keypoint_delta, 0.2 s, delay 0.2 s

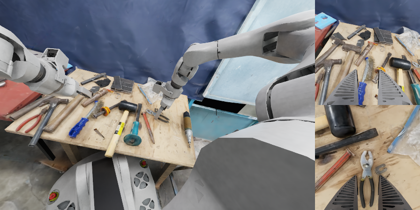R 137 559 515, -11 99 6, 41 -1 91, 59. L -239 418 423, 9 80 59, 99 -14 4, 59. Base. Head -27 47. Camera 578, 16 68 72, 97 -23 0

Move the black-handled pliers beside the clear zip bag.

R500502500498500496502500504 L500499500505500500496501499 E500499
